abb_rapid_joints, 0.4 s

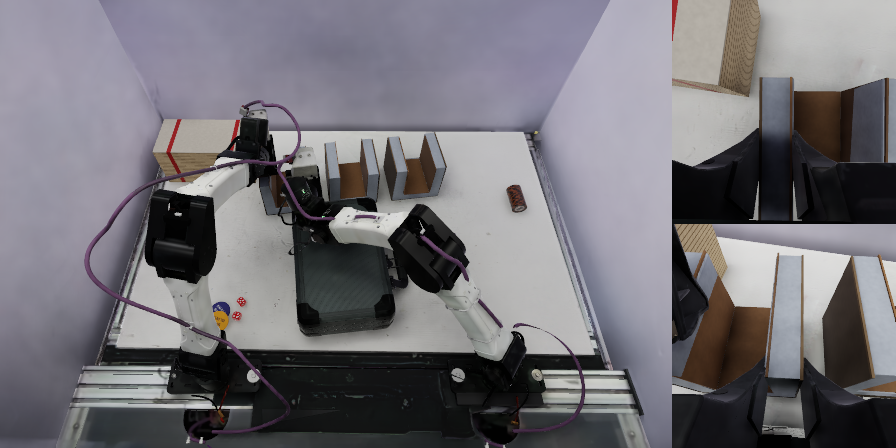R joints 53 136 99 16 43 13, 462 122 111, 96 13 -26, 14 -99 1, 27. L joints -12 111 83 -13 -12 -14, 512 230 119, 75 6 -66, 12 -99 4, 28. Camera -203 21 949, 54 2 -84, 0 -100 -2
T_ROB_R: MoveAbsJ [52.6,135.5,99.3,15.6,43.2,13.2], vmax, fine, tool0;
T_ROB_R: g_MoveTo 27.3;
T_ROB_L: MoveAbsJ [-11.9,111.3,82.6,-13.4,-12.4,-13.9], vmax, fine, tool0;
T_ROB_L: g_MoveTo 27.7;

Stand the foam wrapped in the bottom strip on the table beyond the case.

T_ROB_R: MoveAbsJ [52.2,137.0,100.1,17.0,42.4,13.3], vmax, fine, tool0;
T_ROB_R: g_MoveTo 16.5;
T_ROB_L: MoveAbsJ [-11.8,112.8,82.9,-11.4,-11.4,-13.3], vmax, fine, tool0;
T_ROB_L: g_MoveTo 17.9;
